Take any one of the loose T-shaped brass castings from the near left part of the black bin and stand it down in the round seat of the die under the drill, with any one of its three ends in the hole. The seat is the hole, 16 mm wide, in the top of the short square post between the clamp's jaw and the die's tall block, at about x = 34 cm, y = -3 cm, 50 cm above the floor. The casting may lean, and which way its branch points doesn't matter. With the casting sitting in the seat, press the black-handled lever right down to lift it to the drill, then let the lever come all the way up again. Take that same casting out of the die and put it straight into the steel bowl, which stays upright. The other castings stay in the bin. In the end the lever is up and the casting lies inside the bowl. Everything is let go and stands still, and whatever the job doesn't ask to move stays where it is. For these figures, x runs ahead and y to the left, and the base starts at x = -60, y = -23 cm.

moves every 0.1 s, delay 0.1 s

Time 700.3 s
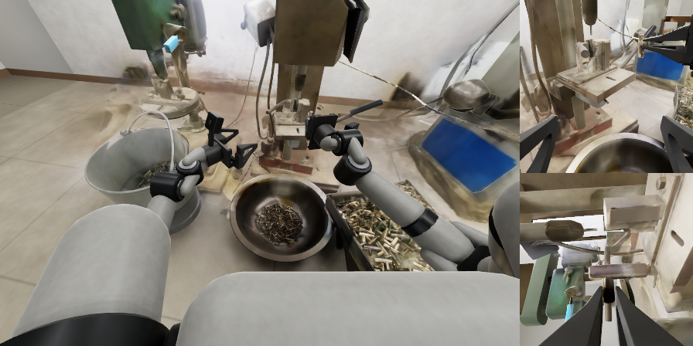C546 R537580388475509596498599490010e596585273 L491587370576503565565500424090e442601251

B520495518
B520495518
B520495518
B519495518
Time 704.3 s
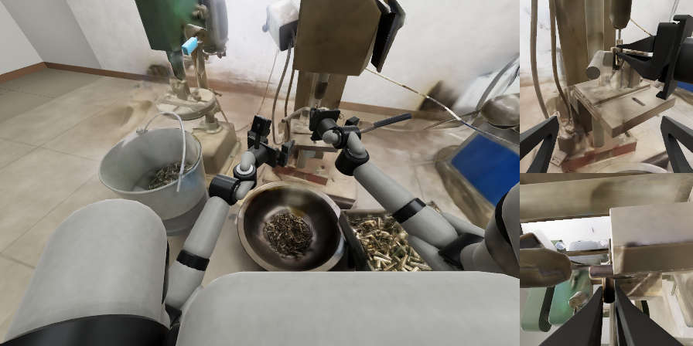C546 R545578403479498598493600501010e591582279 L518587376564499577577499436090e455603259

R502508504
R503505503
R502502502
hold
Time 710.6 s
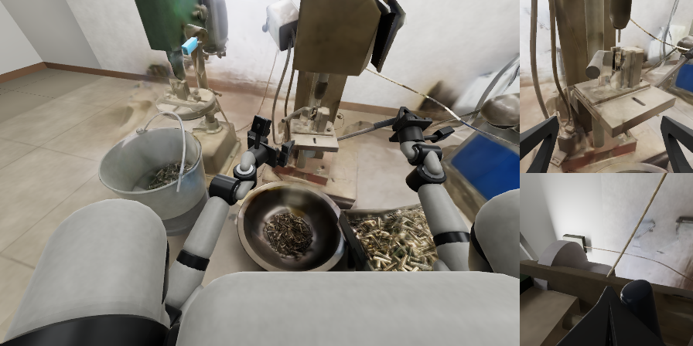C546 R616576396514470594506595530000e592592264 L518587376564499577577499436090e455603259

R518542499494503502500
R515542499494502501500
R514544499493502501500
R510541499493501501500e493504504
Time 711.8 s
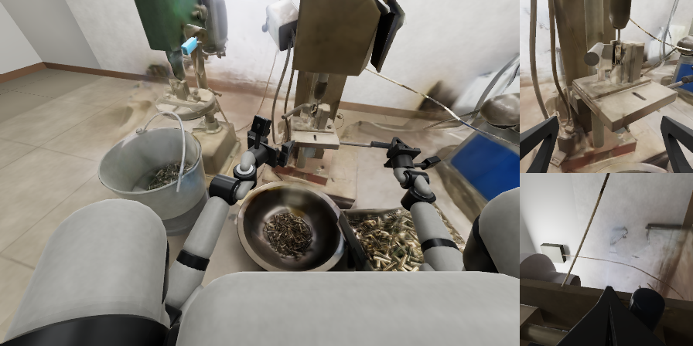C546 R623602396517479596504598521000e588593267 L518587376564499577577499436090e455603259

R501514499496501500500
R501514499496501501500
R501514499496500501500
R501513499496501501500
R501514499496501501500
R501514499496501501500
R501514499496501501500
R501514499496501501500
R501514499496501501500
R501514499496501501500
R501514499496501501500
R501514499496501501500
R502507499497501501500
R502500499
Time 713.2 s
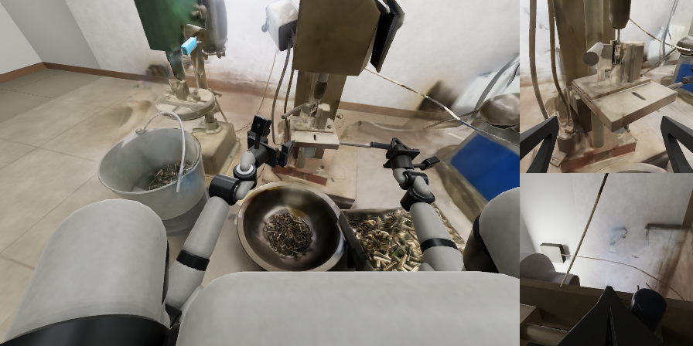C546 R623602396517479596504598521000e588593267 L518587376564499577577499436090e455603259

R501485498499501500500
R500475498500501500500
R498471498500500500500
R497473498500501501500
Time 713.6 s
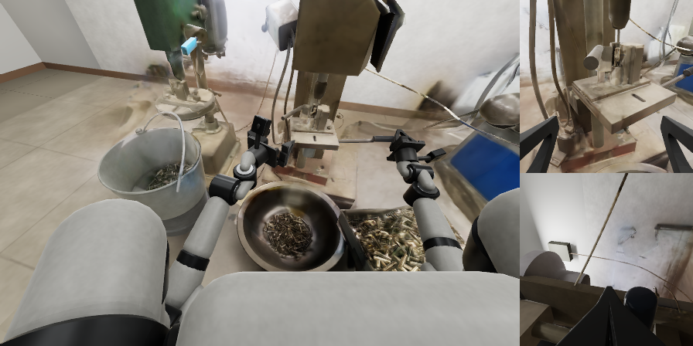C546 R622589396516474595506596526000e588594266 L518587376564499577577499436090e455603259

R495474498500501501500e493505499
R494474498500501501500
R491475499
R489476500497502501500
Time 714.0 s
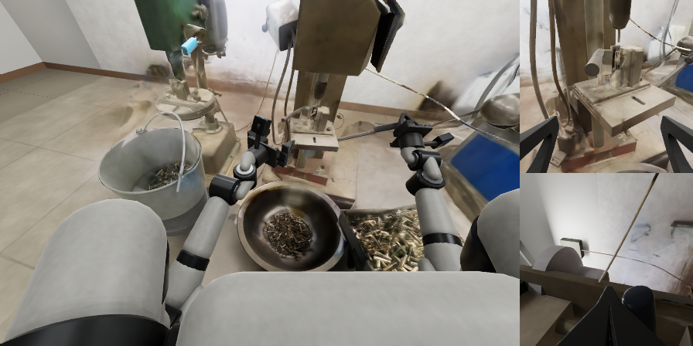C546 R616574396515469594506595530000e586595266 L518587376564499577577499436090e455603259

R485478500496502501500
R483479499496502502500
R468481491498497501500
R461485484498495501500
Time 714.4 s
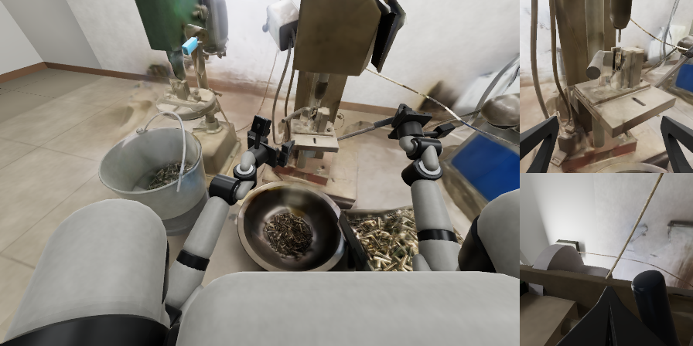C546 R608565395515473595505596526000e584597265 L518587376564499577577499436090e455603259

R455502479494493501522
R450511479492492502522e502508477
R445517487492491502517e506504482
R442523495491489501500
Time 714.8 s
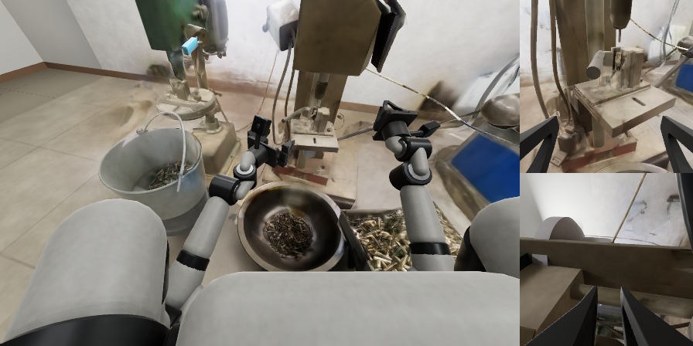C546 R587568388505481598500598519021e582600260 L518587376564499577577499436090e455603259

R442529500491488502500
R443528502492489501500
R447526505492490501500e510493508
R451523507492491501500e514489512
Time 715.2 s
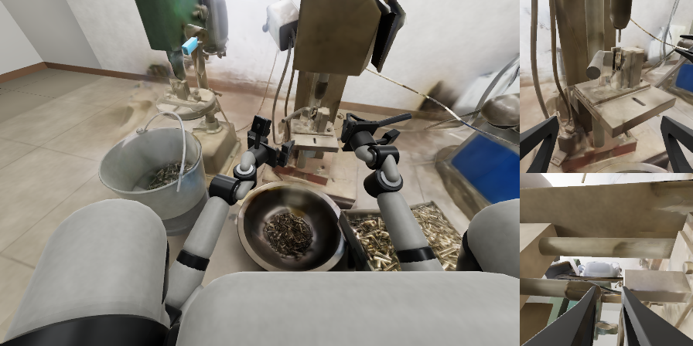C546 R562579388489492599495600508021e582599259 L518587376564499577577499436090e455603259

R464515512494493500500
R471508516496494501500
R479504515498496501500
R483500511499497501500e508488517
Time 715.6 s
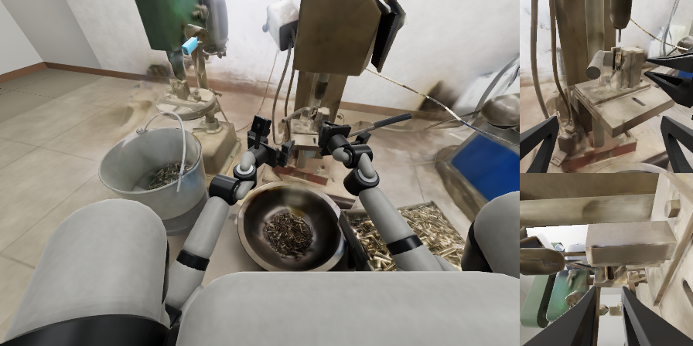C546 R549585393480499598495600500021e584596265 L518587376564499577577499436090e455603259

R493499506e511489510
R501497503
R506499502
R504500501
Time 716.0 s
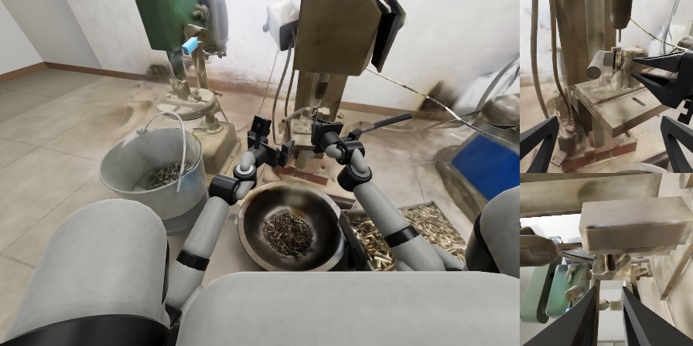C546 R546585395478499598494600500021e585594268 L518587376564499577577499436090e455603259

R504500501
R504500501
R503500501
R502500501
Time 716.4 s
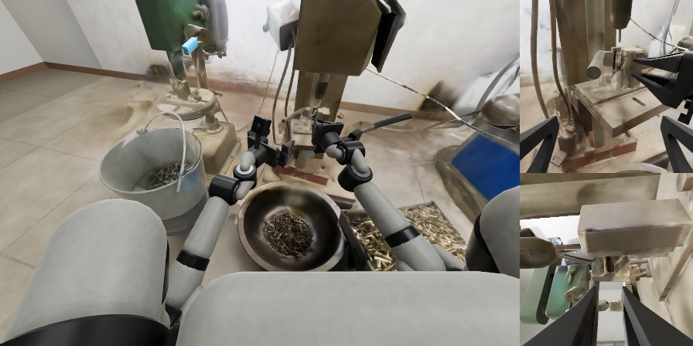C546 R547585395479499598494600500021e585593268 L518587376564499577577499436090e455603259

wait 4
R500500506499500498500
R499501512498500497500
R496500514498499496500
R494502513498498496500e508484517
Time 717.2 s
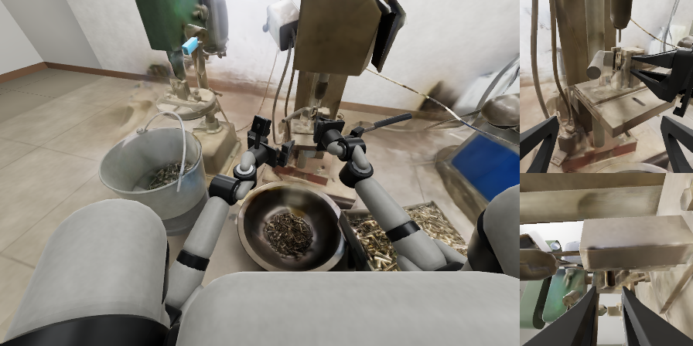C546 R549585399480501598498600499021e586591272 L518587376564499577577499436090e455603259

R492502512498498497500e508485516
R496499511
R498499509
R495501507
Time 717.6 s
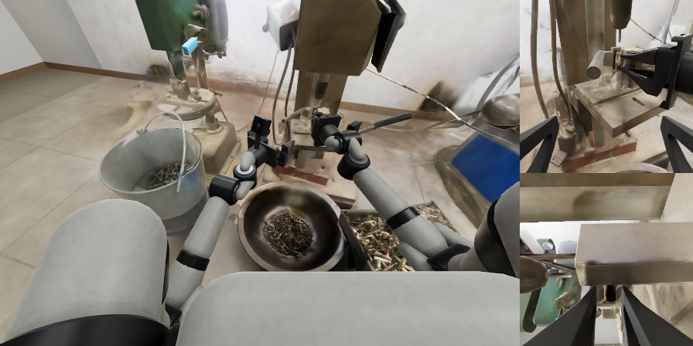C546 R548585403479503598501600497021e587587276 L518587376564499577577499436090e455603259

R494502504
R492500501e502496504
R493500499500498500479e503497502
R495501499500499499479
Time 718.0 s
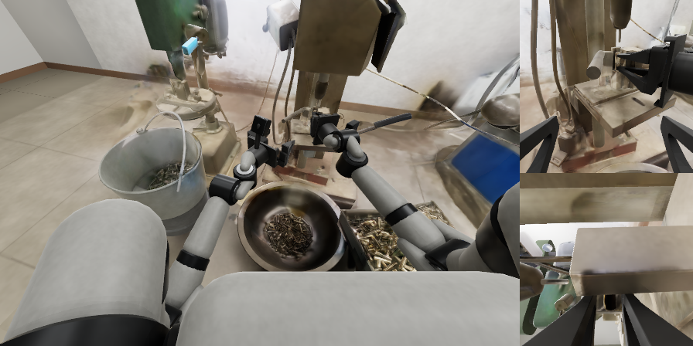C546 R546585404478503598500600497010e587586278 L518587376564499577577499436090e455603259

R499501500500500499491
R499501499500500500491
R499501499500500500491
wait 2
R499499500
R500498500
R500495500
R501494500
R501493501e506493504
R500490500e507492504
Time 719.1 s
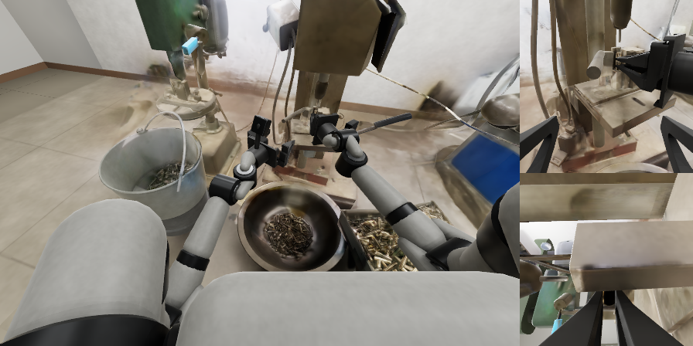C546 R547585405479504598500600496010e588585278 L518587376564499577577499436090e455603259

R499488500
R499491500
R499496500
R499498500
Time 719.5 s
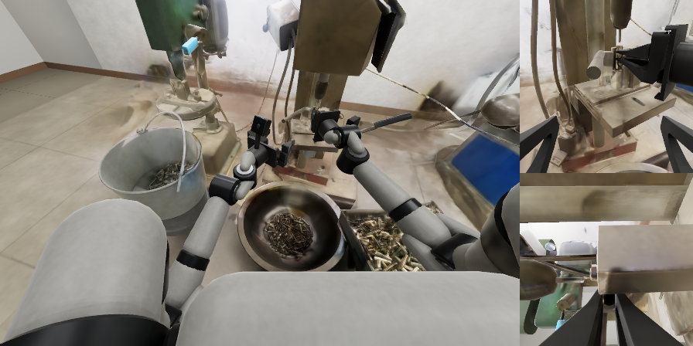C546 R547582405479503598501600497010e589583279 L518587376564499577577499436090e455603259

R498498500
R498498500
R498499499
hold
hold
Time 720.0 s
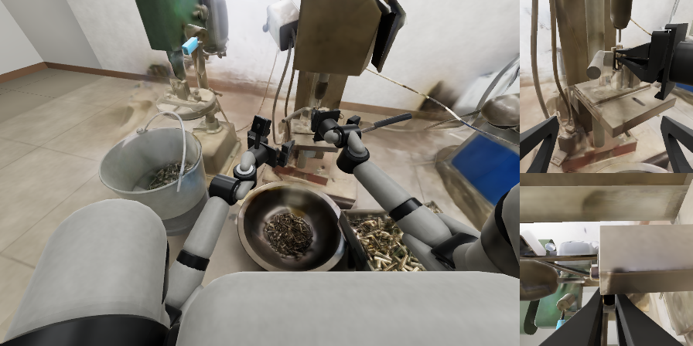C546 R546581405479503598500600497010e589583279 L518587376564499577577499436090e455603259

hold
hold
R498499497
R496498495
R492500490
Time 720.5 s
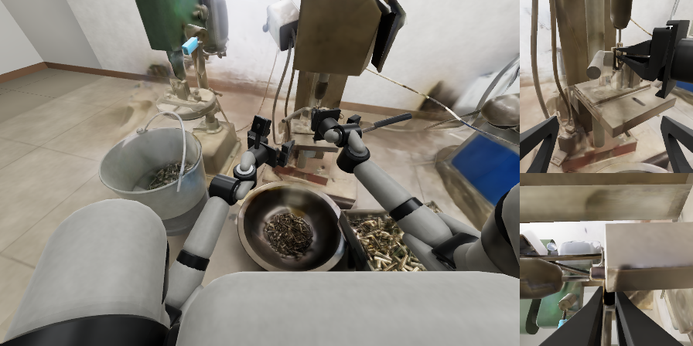C546 R546579404479502598500600497010e590583279 L518587376564499577577499436090e455603259

R490504486
R491506479e511500489
R493505474e515499486
R495504463
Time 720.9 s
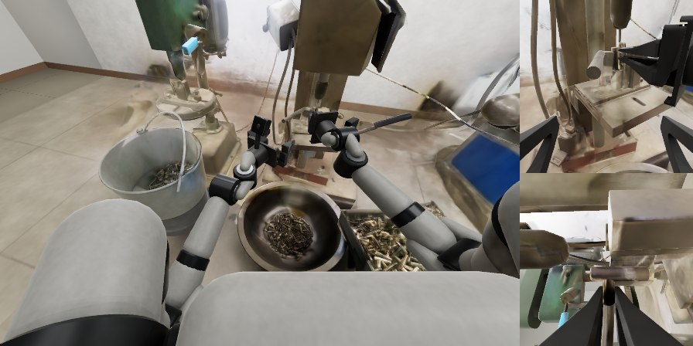C546 R542580396479503598500600497010e592584274 L518587376564499577577499436090e455603259

R495504455
R493515451497499498491
R495521452495500498491e524491474
R499538457491501497491e524485479
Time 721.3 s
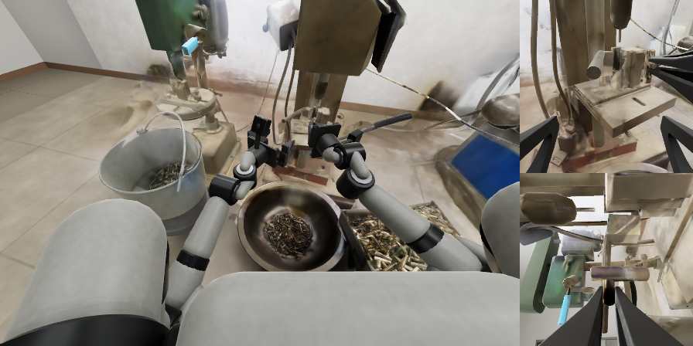C546 R539583378479507597500600493010e599584265 L518587376564499577577499436090e455603259

R501549461488500496491
R504560467485501496491
R500566467483501497491
R501569472483501496491e505493498
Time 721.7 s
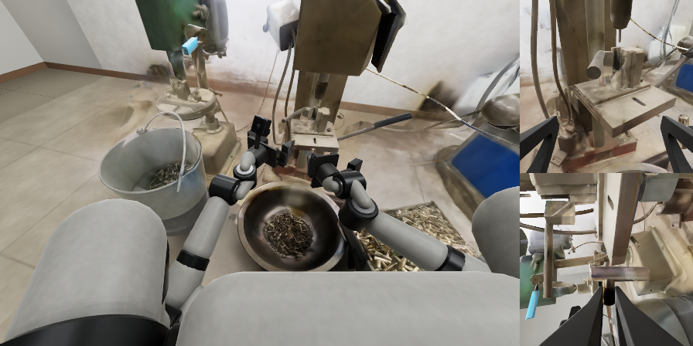C546 R539603364479526594503597474010e604581259 L518587376564499577577499436090e455603259

R501570476483501496491e503492504
R504570486485501495491
R501567492487501496491
R494574491485500498491
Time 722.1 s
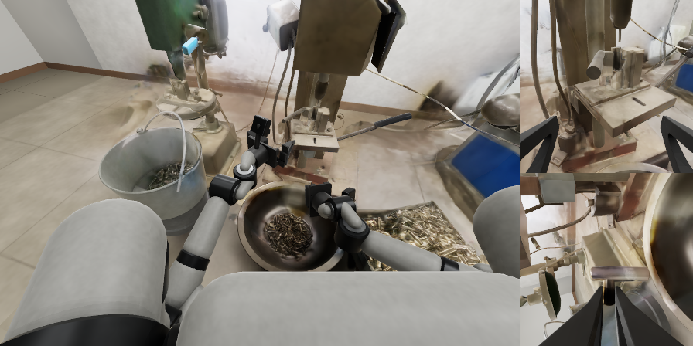C546 R541632356484548586509588453010e602582259 L518587376564499577577499436090e455603259

R492576490484500498491
R493577491484500498491e474518513
R490576491484500498491e470518515
R491571495486500498491
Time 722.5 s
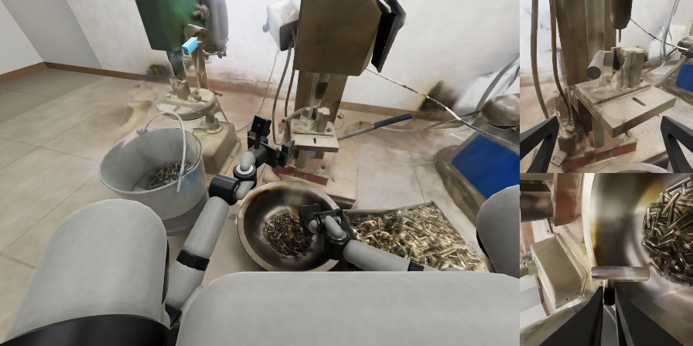C546 R540664351487568572512573433010e592589263 L518587376564499577577499436090e455603259

R490567497487501498491
R492557497489501499491
R492546498492500500491
R493533501496500500491
